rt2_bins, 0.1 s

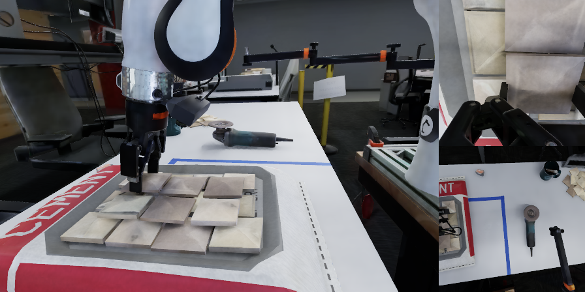R 563 77 97, 19 1 -98, -5 100 0, 74. Camera 307 488 310, 22 -92 -31, -97 -22 -6

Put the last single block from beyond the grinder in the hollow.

0 129 128 128 128 127 127 105
